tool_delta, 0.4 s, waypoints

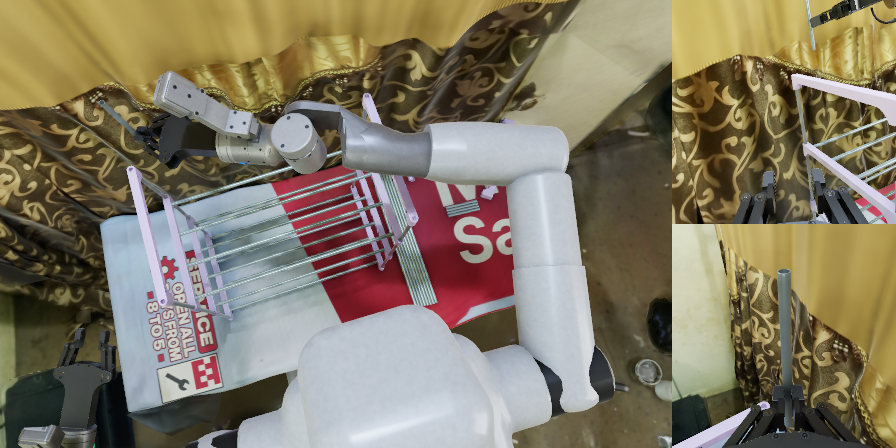R -294 641 296, -96 22 16, 16 -1 99, 6. L -396 768 2, 9 -7 99, 99 8 -8, 30. Camera 1231, 0 97 24, 100 0 0

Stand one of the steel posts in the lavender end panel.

R492468548500505501494 L500500500500500500500
